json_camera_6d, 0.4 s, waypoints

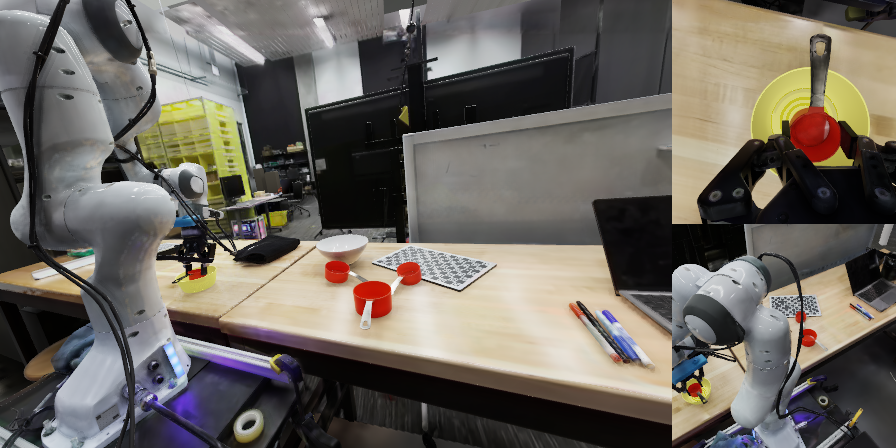R -451 157 868, 6 100 -4, -97 7 22, 53. Camera 337, -13 -97 -23
{"arm": {"position": [-0.451, 0.157, 0.868], "rotation": [-0.217, -0.021, -0.976, -0.974, 0.070, 0.215], "gripper": 0.053}}

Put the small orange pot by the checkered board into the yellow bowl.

{"arm": {"position": [-0.447, 0.166, 0.866], "rotation": [-0.214, -0.018, -0.977, -0.974, 0.080, 0.212], "gripper": 0.013}}
